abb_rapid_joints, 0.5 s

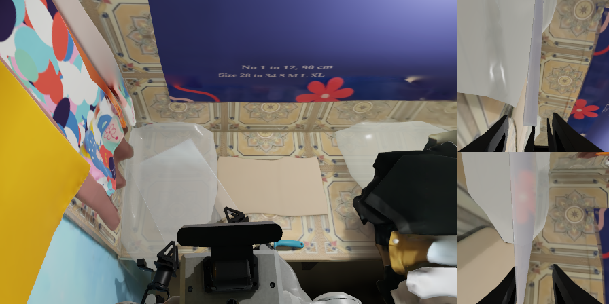R joints 23 -16 22 109 85 9 0, 432 -9 81, 80 58 -15, 13 8 99, 31. L joints -49 5 2 -118 94 16 12, 309 193 71, 95 -28 -16, 17 3 98, 40. Camera -19 8 1353, 49 -2 -87, -4 -100 0
T_ROB_R: MoveAbsJ [22.6,-16.4,22.3,108.7,85.1,8.9,-0.1], vmax, fine, tool0;
T_ROB_R: g_MoveTo 30.7;
T_ROB_L: MoveAbsJ [-49.4,5.0,2.4,-118.1,93.9,16.4,12.0], vmax, fine, tool0;
T_ROB_L: g_MoveTo 39.6;

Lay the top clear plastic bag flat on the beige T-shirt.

T_ROB_R: MoveAbsJ [22.6,-16.5,22.0,108.8,84.8,9.2,-0.6], vmax, fine, tool0;
T_ROB_R: g_MoveTo 31.6;
T_ROB_L: MoveAbsJ [-47.6,5.5,2.8,-117.5,94.5,16.9,11.1], vmax, fine, tool0;
T_ROB_L: g_MoveTo 40.1;
